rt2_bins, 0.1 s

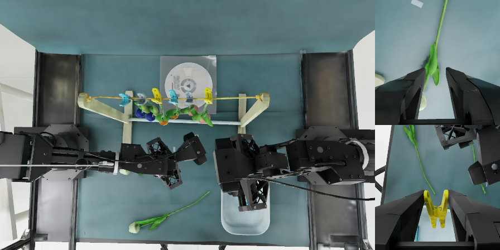R -49 -77 373, -25 56 -79, 97 13 -21, 21. L -28 77 142, -1 5 -100, -88 -47 -2, 19. Camera 7 -20 975, 10 4 -99, 1 -100 -3

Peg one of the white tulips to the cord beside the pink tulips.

0 136 128 146 144 128 127 180 127 119 125 129 127 127 172
